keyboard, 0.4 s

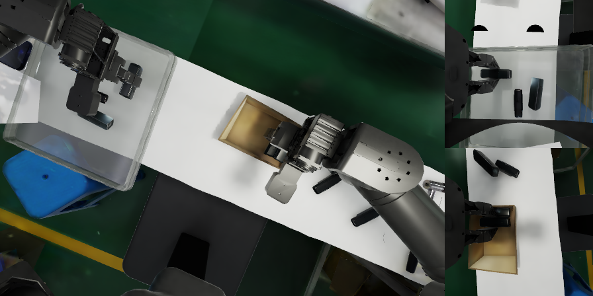R 146 667 -13, 0 100 0, -88 0 47, 32. L -263 663 153, 0 100 1, -93 0 37, 32. Camera 718, -1 100 -5, 100 1 0

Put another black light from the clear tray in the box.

R> a1 w1 z15 L> x32
